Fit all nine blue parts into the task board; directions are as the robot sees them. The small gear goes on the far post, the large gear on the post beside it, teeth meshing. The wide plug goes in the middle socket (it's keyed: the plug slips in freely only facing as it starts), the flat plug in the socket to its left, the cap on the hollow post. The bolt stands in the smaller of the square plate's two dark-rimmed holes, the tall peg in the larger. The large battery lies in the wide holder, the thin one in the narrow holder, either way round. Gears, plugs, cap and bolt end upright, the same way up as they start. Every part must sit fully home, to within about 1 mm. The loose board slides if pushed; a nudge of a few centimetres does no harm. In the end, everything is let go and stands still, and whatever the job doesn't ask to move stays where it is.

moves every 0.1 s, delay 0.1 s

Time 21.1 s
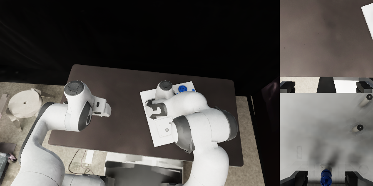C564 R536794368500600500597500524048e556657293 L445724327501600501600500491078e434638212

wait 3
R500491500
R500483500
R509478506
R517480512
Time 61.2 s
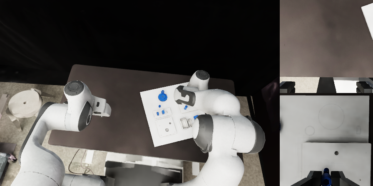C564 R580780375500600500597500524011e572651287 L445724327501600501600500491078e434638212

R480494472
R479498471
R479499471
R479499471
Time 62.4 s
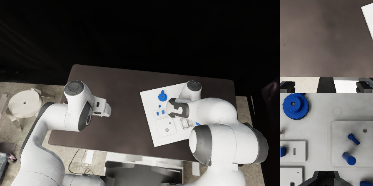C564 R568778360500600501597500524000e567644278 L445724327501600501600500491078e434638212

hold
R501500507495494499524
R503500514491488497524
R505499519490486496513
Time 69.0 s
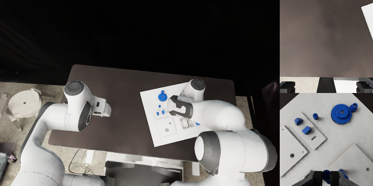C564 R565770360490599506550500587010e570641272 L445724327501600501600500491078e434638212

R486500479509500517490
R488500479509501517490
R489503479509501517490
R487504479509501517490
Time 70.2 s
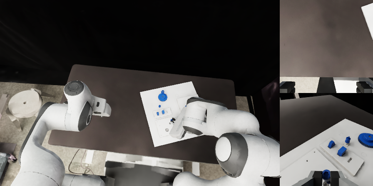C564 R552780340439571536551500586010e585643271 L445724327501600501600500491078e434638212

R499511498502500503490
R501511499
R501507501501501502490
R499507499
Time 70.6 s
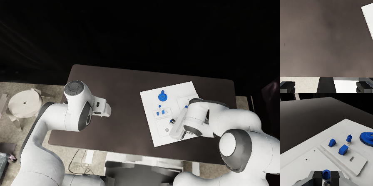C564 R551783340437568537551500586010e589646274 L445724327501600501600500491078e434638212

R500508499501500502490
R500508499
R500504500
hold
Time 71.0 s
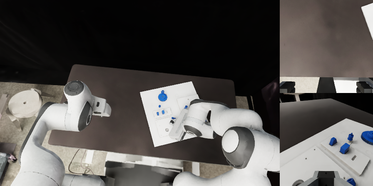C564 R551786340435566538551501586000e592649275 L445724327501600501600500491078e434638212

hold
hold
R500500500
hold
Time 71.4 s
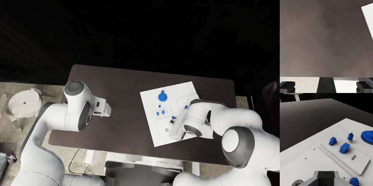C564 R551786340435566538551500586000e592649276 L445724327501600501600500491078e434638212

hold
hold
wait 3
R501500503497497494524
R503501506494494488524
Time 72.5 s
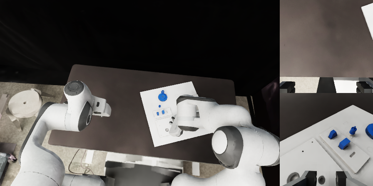C564 R552786342450583524543500590024e583647278 L445724327501600501600500491078e434638212

R504501505493494483500
R503500504493494483500
R503501504493494483500
R504501504494494482500
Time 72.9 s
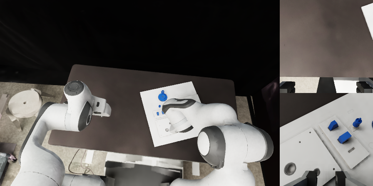C564 R553787344469594512534500594023e572645279 L445724327501600501600500491078e434638212

R505502504495494482500
R504501504495494482500
R505501505495494482500
R506500507496495482500
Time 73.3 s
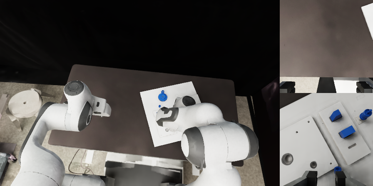C564 R554787345492600502525500597023e560644279 L445724327501600501600500491078e434638212

R505501507497495482500
R505502507497494481500
R505503507498494482500
R505502508499495484500
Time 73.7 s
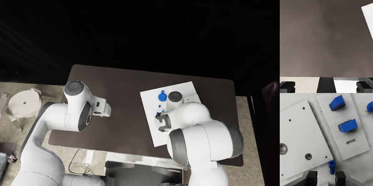C564 R556787348516599497517500599023e550646279 L445724327501600501600500491078e434638212

R505503506499497488500
R504501503499499494500
R501501502
R502500500
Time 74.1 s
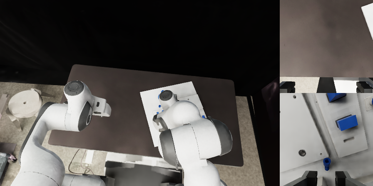C564 R557788349529595496513500599023e544648280 L445724327501600501600500491078e434638212

hold
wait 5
R499505501500499499500
R497510501
R498509501
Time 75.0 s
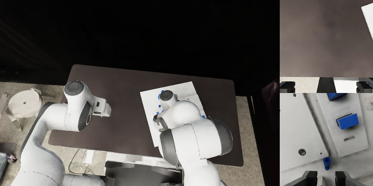C564 R557789349530595496512501599023e544648281 L445724327501600501600500491078e434638212

R499507501501500499500
R500505501
R500507501
R501508501
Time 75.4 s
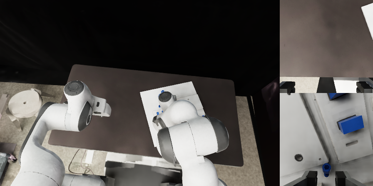C564 R557792349530595496512500599023e542650283 L445724327501600501600500491078e434638212

R501507501
R502507501
R501506501
R500503501
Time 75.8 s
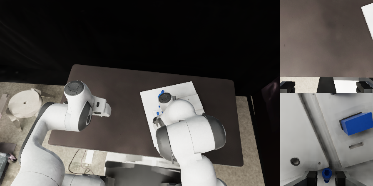C564 R557795349531595497512500599023e541652285 L445724327501600501600500491078e434638212

hold
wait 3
R500500500500500499491
R500500500500500499491
R500500500500500499487
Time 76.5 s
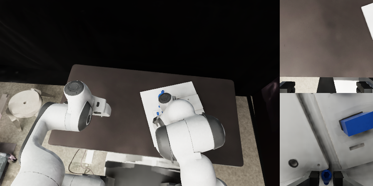C564 R557795349531595497512500599015e541652285 L445724327501600501600500491078e434638212

R501500501500500500490
R501500501500500500491
R500500500500500500495
R500500500500500500495
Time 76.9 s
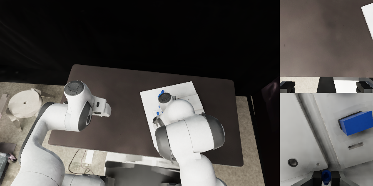C564 R557795350531595497512500599011e541652285 L445724327501600501600500491078e434638212

R500500500500500500495
hold
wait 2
R500493500500501502490
R500485500500501503490
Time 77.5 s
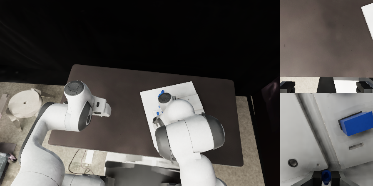C564 R557795350531595497512500599011e542652285 L445724327501600501600500491078e434638212

R499483498500503510490
R498487496501505515490
R499494496502506518490
R498495496502505517490
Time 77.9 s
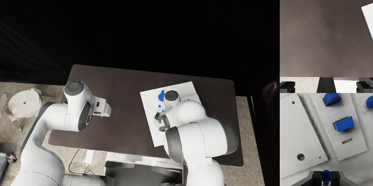C564 R557789350517599497518500598011e549647281 L445724327501600501600500491078e434638212

R495495495503505517490
R495495494503505517490
R497497493504505517490
R497497494504505518490
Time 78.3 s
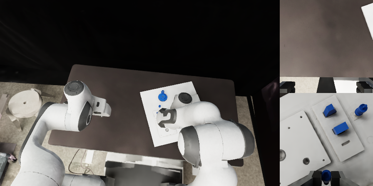C564 R556787348494600502526500597011e560645280 L445724327501600501600500491078e434638212

R496497494505506517490
R497498494505506517490
R496499494506505516490
R496500494506505517490
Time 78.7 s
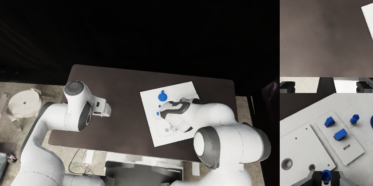C564 R554786346471595510534500594011e572645278 L445724327501600501600500491078e434638212

R497500494506506516490
R497500494507506516490
R496500495507505516490
R497500494507505515490
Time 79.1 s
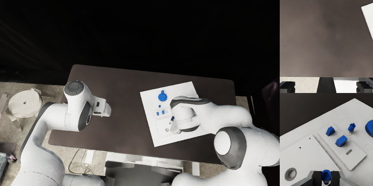C564 R553786344452585522542501591011e588648277 L445724327501600501600500491078e434638212

R497501494507506515490
R496501493508506514490
R498501495505503509490
R500503497503502505490
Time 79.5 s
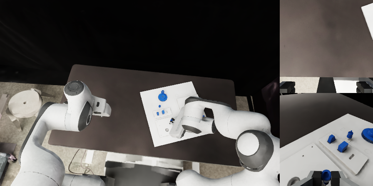C564 R552786341438571534549500587011e604655274 L445724327501600501600500491078e434638212

R497503499502501503490
R496506498503502505490
R500508498503502505490
R502506498502502503490
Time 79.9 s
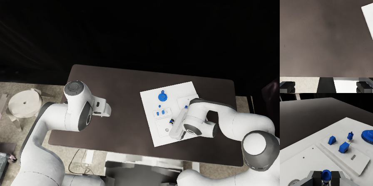C564 R551787341435566538550500586011e609658273 L445724327501600501600500491078e434638212

hold
R498499500
hold
hold
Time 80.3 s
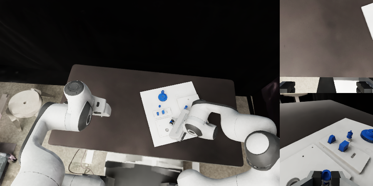C564 R551788340434564540551500586011e611660273 L445724327501600501600500491078e434638212

hold
hold
R499502499500500499490
R499504499500500497490
R499505500
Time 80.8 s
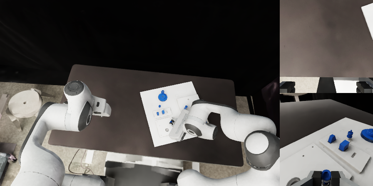C564 R551789340435565539552500586011e611660273 L445724327501600501600500491078e434638212

R499504501
R501504501
R501504500
R500502501
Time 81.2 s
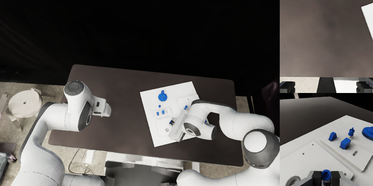C564 R551790340436566539552499586011e611661275 L445724327501600501600500491078e434638212

R500502501
R500502501
R500502501
R500502501
R500502500
R500502500
R500502500
R500502500
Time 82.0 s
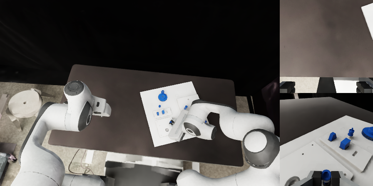C564 R551790340436566540552499586011e611661275 L445724327501600501600500491078e434638212

hold
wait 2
R500502500
R500505500500498500490
R500505500
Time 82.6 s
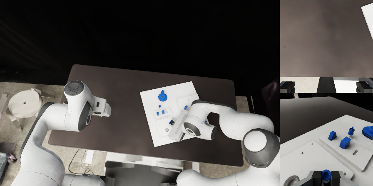C564 R551791340436566539551499586011e611662275 L445724327501600501600500491078e434638212

R500504500
R500502500
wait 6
R500500500500500501518
R500500500500500501518
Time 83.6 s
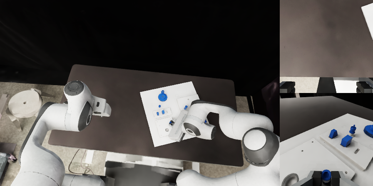C564 R551792340435566538550499587011e612663276 L445724327501600501600500491078e434638212

R500500500500500500517
hold
hold
hold
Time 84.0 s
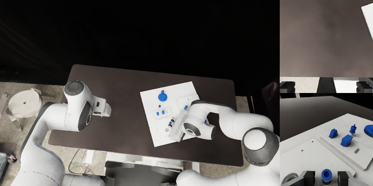C564 R551792340435566538550499587028e611663276 L445724327501600501600500491078e434638212

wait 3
R500498499498500497500
R501496499496500493500
R499493500494500489500
R498491501493500488500
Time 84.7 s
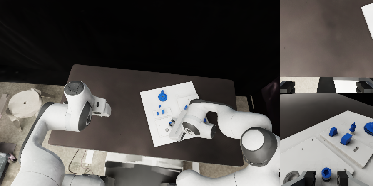C564 R552791340440571536550499587028e608660277 L445724327501600501600500491078e434638212

R500492501492501487500
R504492502492500487500
R507491504492500485500
R508490506491500485500
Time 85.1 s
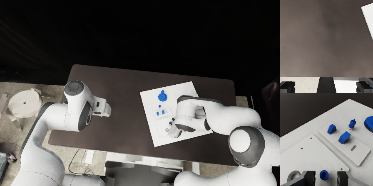C564 R553788341454585528551499586028e595653278 L445724327501600501600500491078e434638212

R509490508491500484500
R510491509490500485500
R515494509490502485500
R517495510490504485500
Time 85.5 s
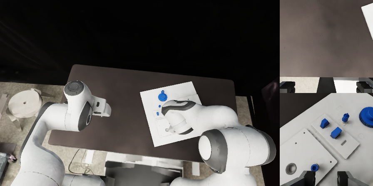C564 R556784344474595516551499586028e572643276 L445724327501600501600500491078e434638212

R517494512491508486500
R516494513491511487500
R517495513492513489500
R517497513493515490500
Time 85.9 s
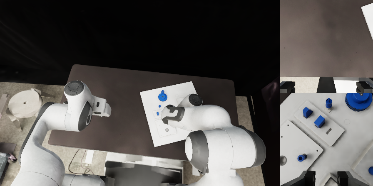C564 R563781348492600506562500579028e563642275 L445724327501600501600500491078e434638212

R516500514496516495500
R515503515498517498500
R516503514499517500500
R515503513499517499500
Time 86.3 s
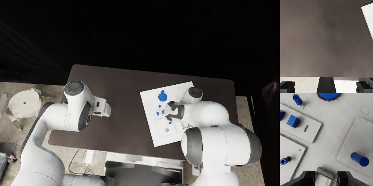C564 R570781354499600501579500561028e561643277 L445724327501600501600500491078e434638212

R513502512500517499500
R511503510500515500500
R507503507500509500500
R506502506499507500500
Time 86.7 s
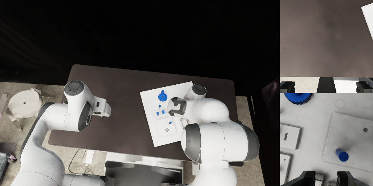C564 R575781358499600502591500542028e561645280 L445724327501600501600500491078e434638212

R506501505499508500500
R507501506500508500500
R505502505500506499500
R505503504500505499500
